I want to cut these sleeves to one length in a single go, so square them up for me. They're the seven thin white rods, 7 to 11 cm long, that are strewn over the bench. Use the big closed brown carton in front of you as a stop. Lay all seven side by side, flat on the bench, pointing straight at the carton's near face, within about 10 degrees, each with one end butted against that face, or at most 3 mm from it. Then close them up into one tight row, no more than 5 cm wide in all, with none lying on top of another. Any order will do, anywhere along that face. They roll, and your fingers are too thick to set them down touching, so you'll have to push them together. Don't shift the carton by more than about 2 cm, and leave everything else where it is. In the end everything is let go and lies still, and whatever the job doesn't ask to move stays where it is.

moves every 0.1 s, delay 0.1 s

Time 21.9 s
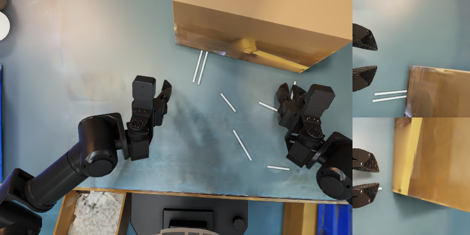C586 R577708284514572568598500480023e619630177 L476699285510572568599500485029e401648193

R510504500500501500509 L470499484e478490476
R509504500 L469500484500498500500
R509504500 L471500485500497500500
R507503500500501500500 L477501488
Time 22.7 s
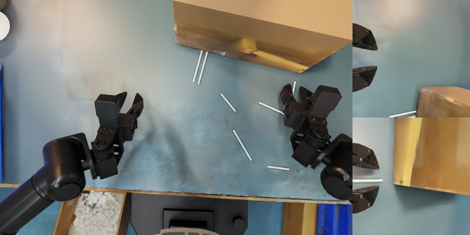C586 R582711283516572567597500478031e619630175 L457700276507572569599500490029e387638181

R504503500 L490500495
R503503500 L492500496
R503502501 L494500497501499500500
R502501501 L497500498
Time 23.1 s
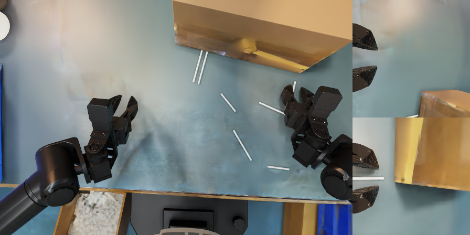C586 R583712283516572567597500477031e619630175 L453700274507572569600500490029e384635179

R501502500 L497500498
R501502500 L496500499
R501503500 L495500498
R502503500 L496500498
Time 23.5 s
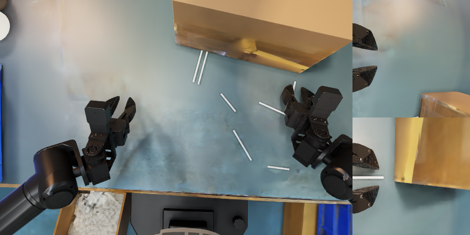C586 R583713284516572567597500477031e619630175 L452700273506572569600500491029e383634178

R501503500 L497500499
hold
hold
hold
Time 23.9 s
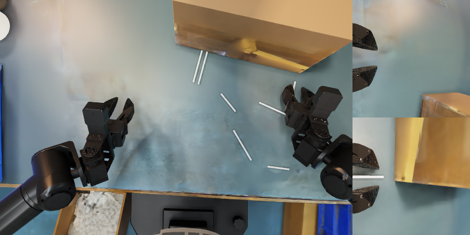C586 R584713284516572568597500477031e618630175 L451700273507572569600500491029e382633177

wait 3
R500502499
R499504499
R499504499
R499504499
R500504500
R500506500
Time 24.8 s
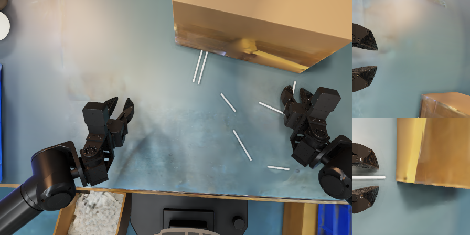C586 R583715283516572567597500477031e618631175 L451700273507572569600500491029e382633177

R500506500
R500505500
R500504501
R500504501
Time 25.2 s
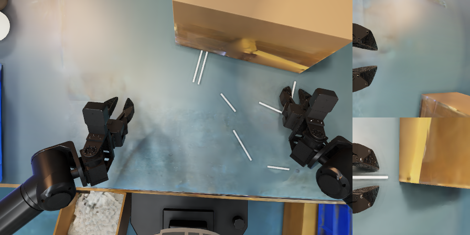C586 R583717283516572567597500477031e617632175 L451700273507572569600500491029e382633177

R500506500
R500500500
R500500500500500500500
hold
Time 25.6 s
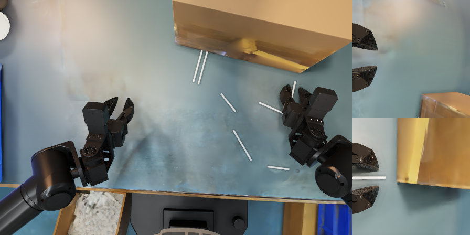C586 R583717284516571568597500477031e616633175 L451700273507572569600500491029e382633177

hold
hold
hold
R500500499500499500483
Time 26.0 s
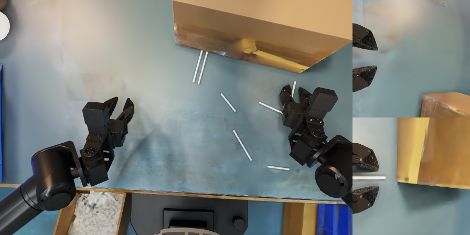C586 R583717284516571568597500477031e616633175 L451700273507572569600500491029e382633177

R500500499499499500483
R500501499499499500472
R499501500499500500480
R500501500500500500489
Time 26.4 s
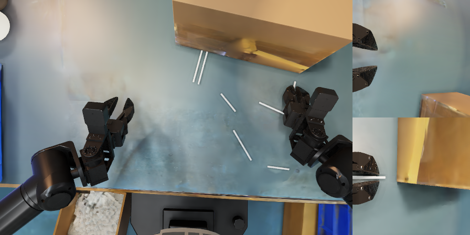C586 R583717284516572568597500478004e617633175 L451700273507572569600500491029e382633177

hold
R496493500
R492485501
R479481506
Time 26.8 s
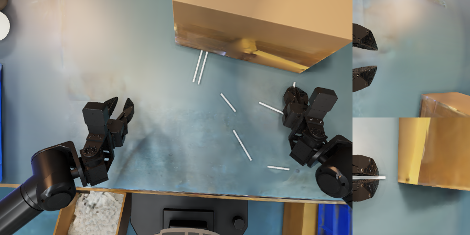C586 R581716283516573567597500478004e616633176 L451700273507572569600500491029e382633177

R471479511
R471483510
R470488510
R467490510
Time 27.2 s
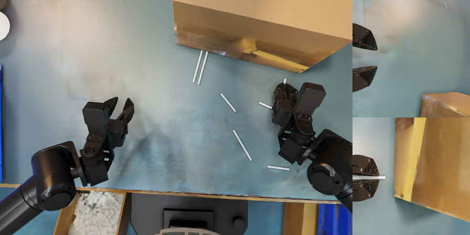C586 R572711286516572567597499477004e612637179 L451700273507572569600500491029e382633177

R465490511
R466491512501501501496e475522510
R465493512e471523510
R468494512
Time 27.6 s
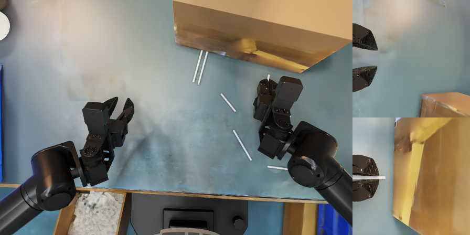C586 R556709289516573567597500477004e604645183 L451700273507572569600500491029e382633177

R470494513
R467497512
R467497511
R468498511
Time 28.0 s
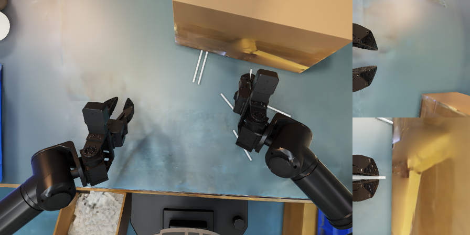C586 R544709293516573567597500477004e593651189 L451700273507572569600500491029e382633177

R467499512e466513511
R468500512e466512509
R470501513
R473501514501502499497
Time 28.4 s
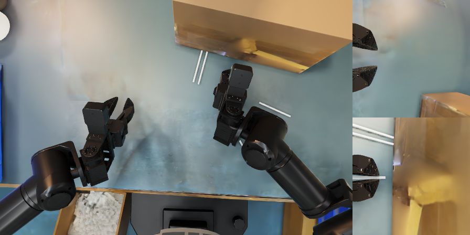C586 R531710297516572567597500477004e581655193 L451700273507572569600500491029e382633177

R477500510
R481501509
R486502510
R486502509
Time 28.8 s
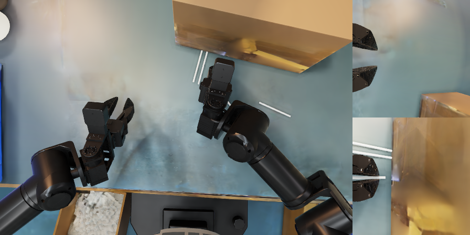C586 R522711300517572567597500476004e573656197 L451700273507572569600500491029e382633177

R489502509
R492502508
R494501507
R496500506
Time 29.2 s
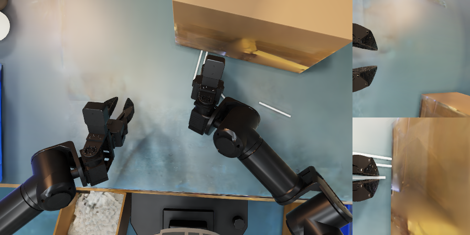C586 R518713302517573567597500476004e569656200 L451700273507572569600500491029e382633177

R498499505e503496509
R499499505e504495509
R501500506
R500501506
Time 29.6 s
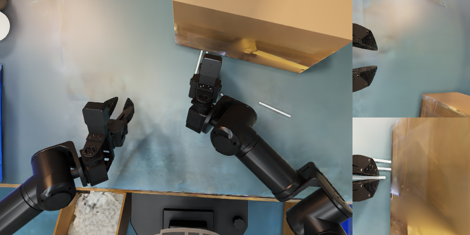C586 R517714304517572567597499476004e568655202 L451700273507572569600500491029e382633177

R499502506
R499500505
R500498504
R501497504e504497505
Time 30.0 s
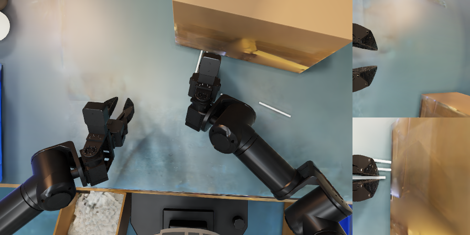C586 R517715304517573567597499476004e568655203 L451700273507572569600500491029e382633177

R501497503e504497505
R503497503
R502498502
R501498502
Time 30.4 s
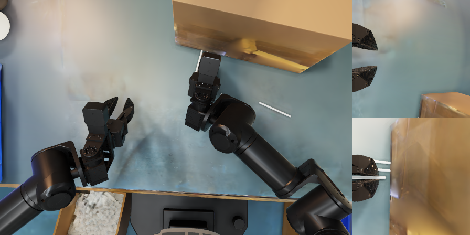C586 R517715305517572567597500476004e569655204 L451700273507572569600500491029e382633177

R500498502
R500499501
hold
hold
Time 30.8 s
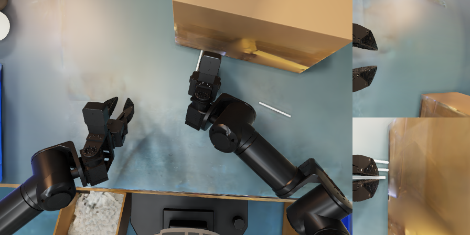C586 R517714305517572568597500476004e568654204 L451700273507572569600500491029e382633177

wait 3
R501504504
R501508508
R500507507
R499503504
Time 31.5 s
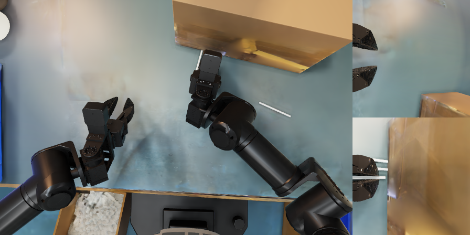C586 R517717307517572567597500476004e568654205 L451700273507572569600500491029e382633177

R497501501
R496501499e502497506
R495501499e503496507
R496501500
